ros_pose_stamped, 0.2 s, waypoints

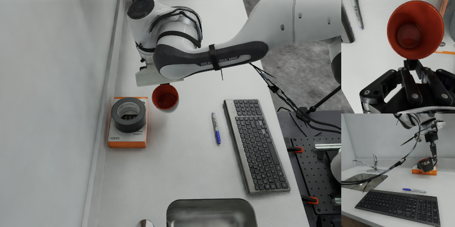R 655 -256 145, -15 -20 -97, 99 0 -16, 16. Camera 665 405 865, -3 -59 -81, -100 5 0
pose: {position: {x: 0.6554, y: -0.2562, z: 0.1453}, orientation: {x: 0.696, y: 0.706, z: -0.127, w: 0.018}}
gripper: {position: 0.0163}

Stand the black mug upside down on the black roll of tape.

pose: {position: {x: 0.6222, y: -0.2664, z: 0.1606}, orientation: {x: 0.708, y: 0.660, z: -0.238, w: 0.077}}
gripper: {position: 0.0004}
